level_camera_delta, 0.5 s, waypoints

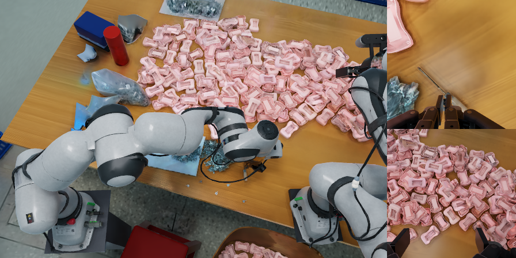R 527 817 589, -2 88 47, 100 0 4, 90. L 225 1164 388, 0 100 1, 70 1 -71, 7. Camera 1225, 0 90 43, 100 0 0

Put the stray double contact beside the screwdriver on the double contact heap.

L440489539499515501493
